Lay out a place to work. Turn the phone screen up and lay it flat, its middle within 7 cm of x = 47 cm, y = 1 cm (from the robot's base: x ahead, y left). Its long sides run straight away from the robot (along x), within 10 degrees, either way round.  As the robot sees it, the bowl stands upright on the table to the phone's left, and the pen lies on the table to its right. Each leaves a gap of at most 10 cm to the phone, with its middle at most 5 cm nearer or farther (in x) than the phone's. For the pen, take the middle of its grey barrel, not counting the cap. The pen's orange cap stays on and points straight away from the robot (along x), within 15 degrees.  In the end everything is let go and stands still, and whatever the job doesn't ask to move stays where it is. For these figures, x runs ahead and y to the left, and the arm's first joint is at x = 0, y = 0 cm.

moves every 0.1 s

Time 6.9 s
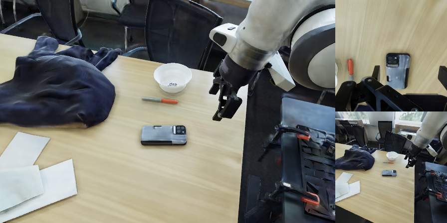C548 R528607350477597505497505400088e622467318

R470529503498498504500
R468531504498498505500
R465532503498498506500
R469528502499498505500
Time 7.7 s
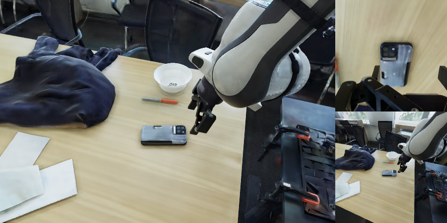C548 R515622350469595501499501400088e597475321

R487517505
R489514503500499502500
R490512503
R491510503
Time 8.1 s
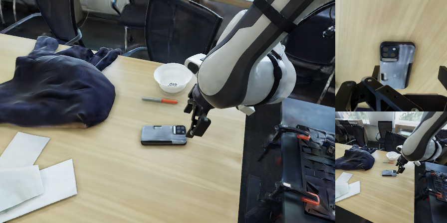C548 R512626350468595500500500400088e593478324

R492510504
R492510503500500502500
R494507503
R496505503
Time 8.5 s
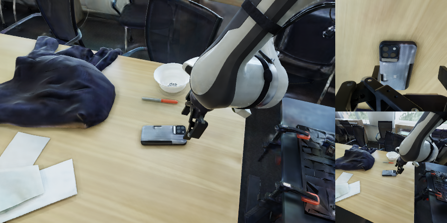C548 R511628350467594500500500400088e590480327

R497503504
R498501503
R499500502
R499500502
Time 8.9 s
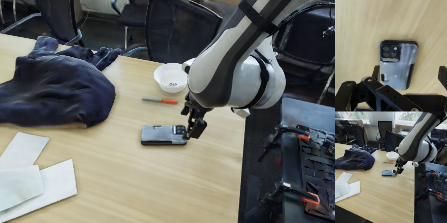C548 R510629350466594500500500400088e590481327

R499500502
R500501502
hold
hold
